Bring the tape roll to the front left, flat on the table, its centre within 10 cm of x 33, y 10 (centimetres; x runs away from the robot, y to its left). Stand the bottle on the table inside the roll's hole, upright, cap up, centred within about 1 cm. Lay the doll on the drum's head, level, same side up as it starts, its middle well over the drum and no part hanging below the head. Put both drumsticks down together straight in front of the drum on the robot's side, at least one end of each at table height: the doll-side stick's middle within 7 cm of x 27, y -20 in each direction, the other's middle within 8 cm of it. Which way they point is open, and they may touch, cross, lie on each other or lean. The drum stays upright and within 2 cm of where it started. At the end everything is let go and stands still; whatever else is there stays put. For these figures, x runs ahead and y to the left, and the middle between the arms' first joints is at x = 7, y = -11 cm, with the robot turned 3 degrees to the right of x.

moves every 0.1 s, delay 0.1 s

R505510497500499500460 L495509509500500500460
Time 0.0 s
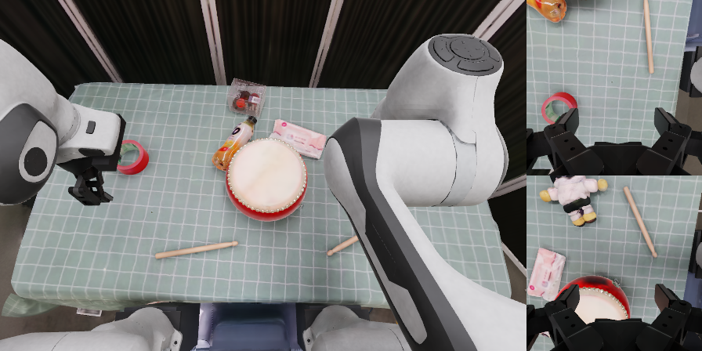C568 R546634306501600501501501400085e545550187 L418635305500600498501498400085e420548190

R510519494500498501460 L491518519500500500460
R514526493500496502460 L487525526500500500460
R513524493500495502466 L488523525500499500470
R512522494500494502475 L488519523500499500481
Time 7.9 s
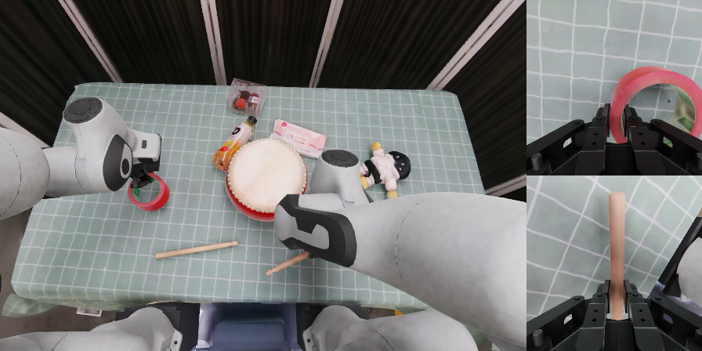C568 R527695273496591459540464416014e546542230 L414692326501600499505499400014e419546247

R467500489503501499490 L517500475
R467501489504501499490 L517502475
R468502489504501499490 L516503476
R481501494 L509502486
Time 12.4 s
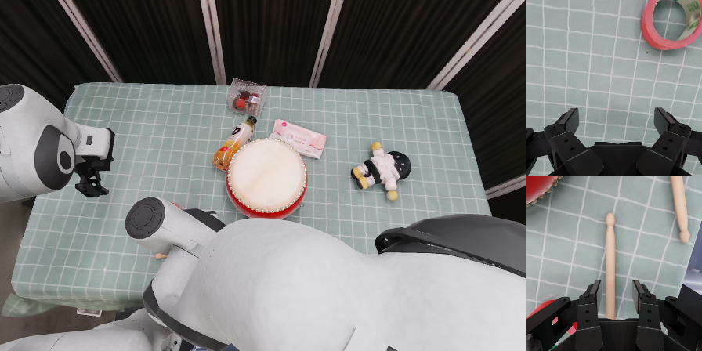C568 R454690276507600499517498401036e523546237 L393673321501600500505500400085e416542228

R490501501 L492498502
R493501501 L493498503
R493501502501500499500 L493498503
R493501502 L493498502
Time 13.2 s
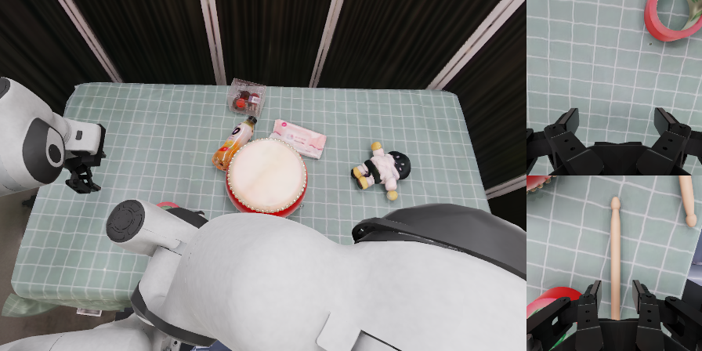C568 R448690277508600501516500401036e520548239 L389671322501600500505500400085e415542229

hold
hold
hold
hold
hold
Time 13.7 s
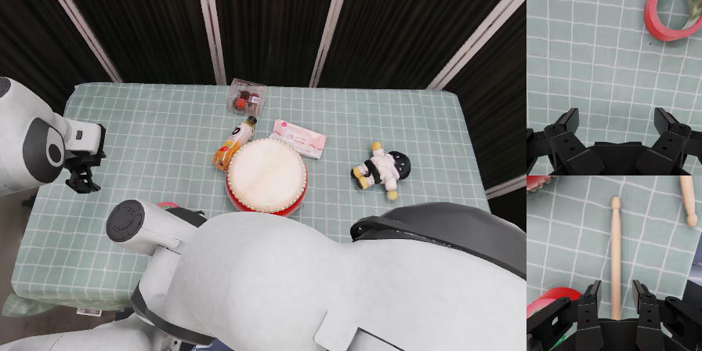C568 R448690277508600501516500401036e519548240 L388672323500600500505500400085e415542229

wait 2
R501512500
R502521500
R502525500
R501513500
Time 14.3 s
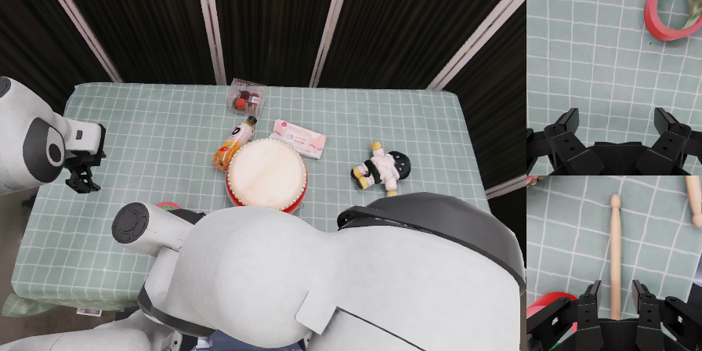C568 R449696277508600501516499401036e517549242 L388672323500600500505500400085e415542229

R500506500
R500507500
R501511500
R501511501
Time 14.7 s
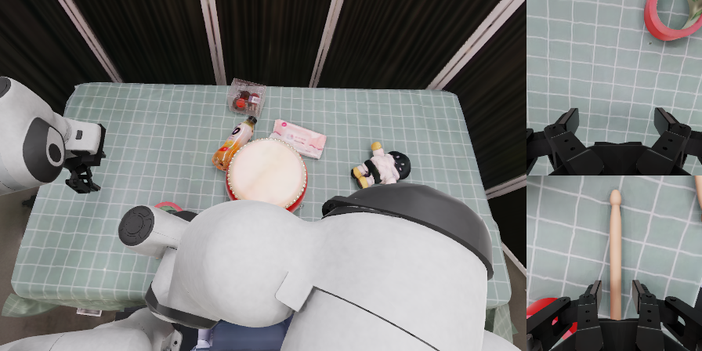C568 R449700277508600501516500401036e514551245 L388672323500600500505500400085e415542229

R500507501
R500506500
R500507500
R500508500
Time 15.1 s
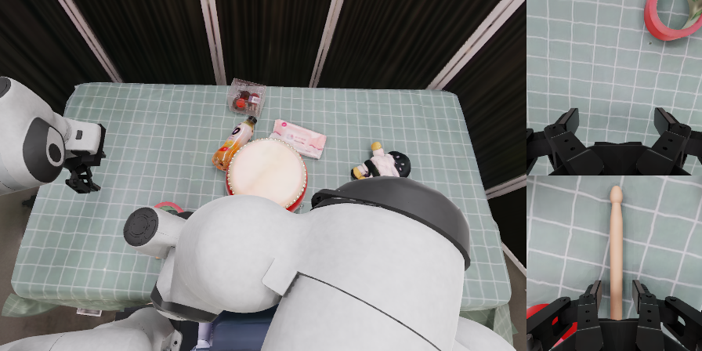C568 R449703277508600501516500401036e512553247 L388672323500600500505500400085e415542229

R500504500
hold
hold
hold
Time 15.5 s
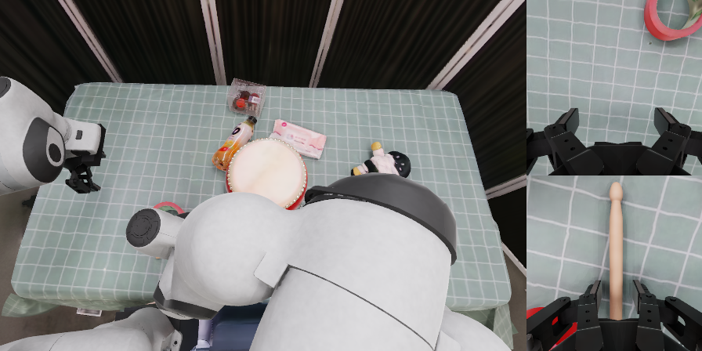C568 R449705277508600501516500401036e511554248 L388672323500600500505500400085e415542229

hold
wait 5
R500500500501501500464
R500500500501501500464
R500500500500500500469
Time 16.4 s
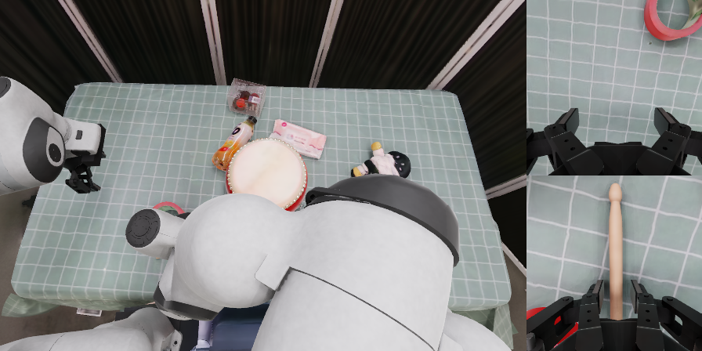C568 R449705277508600501515500401026e511553247 L388672323500600500505500400085e415542229

R500500501500500500479
R504486500500500500486
R508472499500500500486
R521472497499497500486
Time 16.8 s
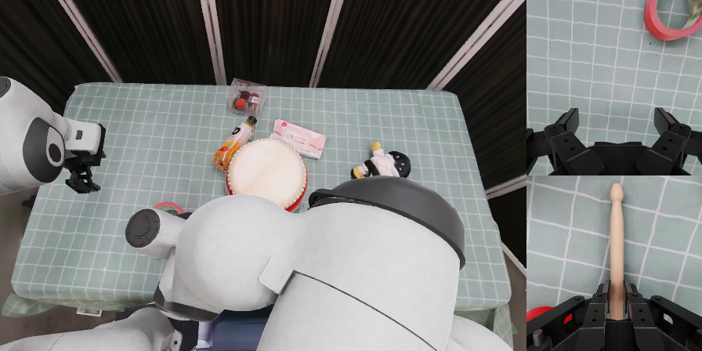C568 R450702277508600502515500401014e513552246 L388672323500600500505500400085e415542229

R530484497499495500490
R534498496498495500490
R532498497499495500490
R531496497499494500490
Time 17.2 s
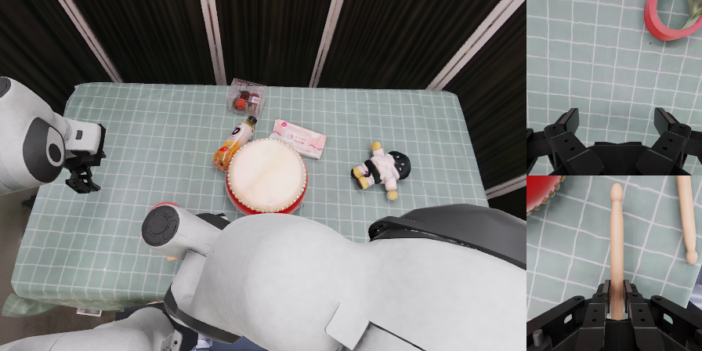C568 R462696276509600501522499402014e523547238 L388672323500600500505500400085e415542229

R532498496499494500490
R532501497498495500490
R532502498499495500490
R531502497499494500490
